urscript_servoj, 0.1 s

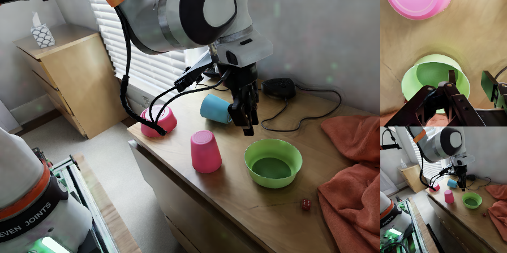R joints -6 5 -5 -149 -26 158 74, 446 -102 89, 5 -19 -98, 88 48 -5, 40. Camera 124 -398 450, 38 69 -62, 79 -59 -16
servoj([-0.1124, 0.0864, -0.0866, -2.6013, -0.4558, 2.7615, 1.2859])
rq_move(140)

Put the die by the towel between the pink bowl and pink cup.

servoj([-0.1888, 0.0945, -0.0851, -2.5809, -0.2598, 2.7451, 1.0015])
rq_move(169)
